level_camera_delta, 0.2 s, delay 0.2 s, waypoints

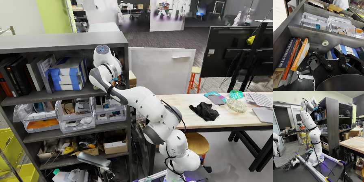R -258 505 947, -25 80 55, -91 0 -41, 66. Camera 1129, 0 54 84, 100 0 0

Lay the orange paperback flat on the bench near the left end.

R561512505517511513499
